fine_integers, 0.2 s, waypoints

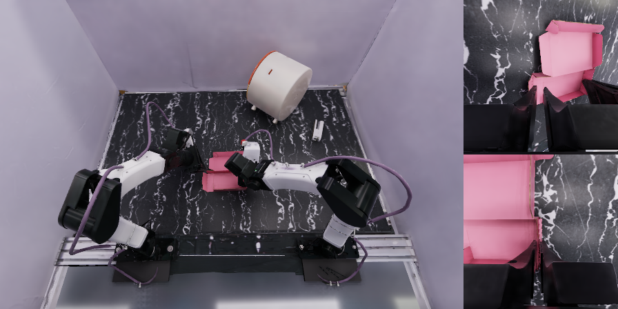R 257 -36 30, 61 6 -79, 4 -100 -5, 6. L 288 131 60, 43 -40 -81, 7 -88 47, 11. Camera -127 16 856, 51 0 -86, -1 -100 0
25742,-3643,2985,-29185,-271,-9906,605,28796,13074,5965,26051,2457,5677,1099

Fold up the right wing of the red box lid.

25776,-3619,2971,-29331,-374,-9889,148,29515,12698,5965,25009,1887,3924,1538
